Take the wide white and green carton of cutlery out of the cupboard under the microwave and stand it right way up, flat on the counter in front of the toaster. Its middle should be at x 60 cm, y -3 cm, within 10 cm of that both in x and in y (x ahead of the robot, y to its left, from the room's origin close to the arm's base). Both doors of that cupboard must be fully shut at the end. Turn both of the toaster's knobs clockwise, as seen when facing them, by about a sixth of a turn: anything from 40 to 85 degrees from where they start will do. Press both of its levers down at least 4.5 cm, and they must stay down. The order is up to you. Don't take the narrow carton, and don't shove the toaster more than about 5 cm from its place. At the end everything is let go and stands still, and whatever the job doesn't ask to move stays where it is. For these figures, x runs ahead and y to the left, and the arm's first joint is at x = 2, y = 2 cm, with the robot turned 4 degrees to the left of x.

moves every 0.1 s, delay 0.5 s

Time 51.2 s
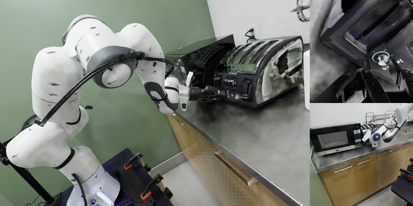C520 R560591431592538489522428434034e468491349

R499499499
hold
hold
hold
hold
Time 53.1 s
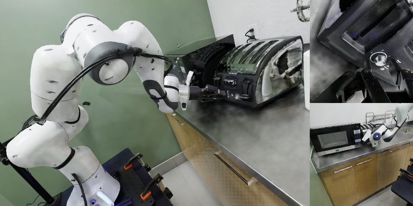C520 R560590431592538489522428435033e467489350

R500500500500500500481
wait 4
R499500501508500502490
R499500501516500505490
R499501501524500508490
R499501502527500509490
R499501502528500509490
R499501502528500509490
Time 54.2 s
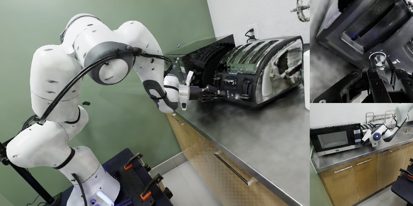C520 R560590430592538489522428434020e467489350

R499501502529500510490
R499501502529500510490
R499501502530500510490
R499501502530500510490
R499501502530500511490
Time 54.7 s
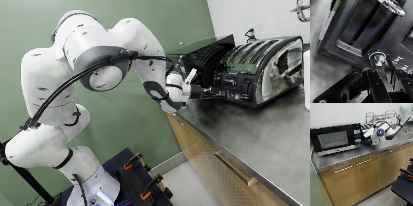C520 R560590431588547501527451417020e466490341

R499501503530500511490e498533462
R499501503530500511490e498538462
R499501503530500511490
R499501502523500509490
R499501502515500506490
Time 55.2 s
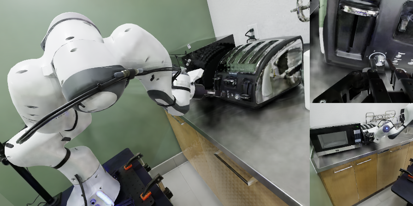C520 R559590431583553519531485406020e465495328

R499501502509500504490
R499501501505500503490
R499501501504500502490
R499501501503500502490
R500501501503499502490
